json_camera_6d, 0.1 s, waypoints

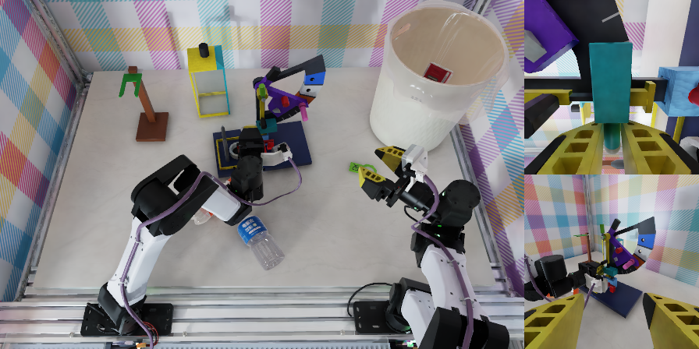R 229 -25 826, -73 -60 31, 68 -64 37, 55. L -29 -115 1030, -2 -87 50, 2 50 87, 15. Camera 948, -1 -50 -87
{"right": {"position": [0.229, -0.025, 0.826], "rotation": [0.022, -0.484, -0.875, 0.678, -0.636, 0.369], "gripper": 0.055}, "left": {"position": [-0.029, -0.115, 1.030], "rotation": [1.000, -0.029, -0.007, 0.020, 0.499, 0.866], "gripper": 0.015}}

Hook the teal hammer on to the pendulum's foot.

{"right": {"position": [0.228, -0.025, 0.825], "rotation": [0.017, -0.486, -0.874, 0.682, -0.634, 0.365], "gripper": 0.055}, "left": {"position": [-0.029, -0.107, 1.044], "rotation": [1.000, -0.021, 0.001, 0.010, 0.510, 0.860], "gripper": 0.000}}
